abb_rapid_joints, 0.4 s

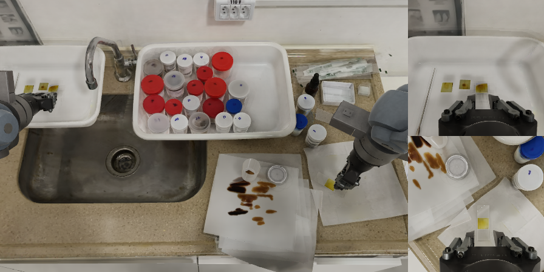R joints -96 -69 28 112 101 -21 -24, 385 -301 45, 0 0 -100, 82 -57 0, 33. L joints 116 38 -48 -94 -129 2 -14, 628 391 29, 68 0 -73, 0 -100 0, 24. Camera 121 6 836, 43 -1 -90, -1 -100 0
T_ROB_R: MoveAbsJ [-95.6,-69.2,27.7,111.8,101.2,-21.3,-23.8], vmax, fine, tool0;
T_ROB_R: g_MoveTo 33.1;
T_ROB_L: MoveAbsJ [115.8,38.4,-48.0,-94.1,-128.5,1.6,-14.3], vmax, fine, tool0;
T_ROB_L: g_MoveTo 24.3;

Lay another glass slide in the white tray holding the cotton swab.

T_ROB_R: MoveAbsJ [-95.6,-69.4,27.5,111.7,101.2,-21.0,-23.8], vmax, fine, tool0;
T_ROB_R: g_MoveTo 33.7;
T_ROB_L: MoveAbsJ [119.5,39.9,-49.3,-91.7,-128.9,0.0,-13.5], vmax, fine, tool0;
T_ROB_L: g_MoveTo 36.5;
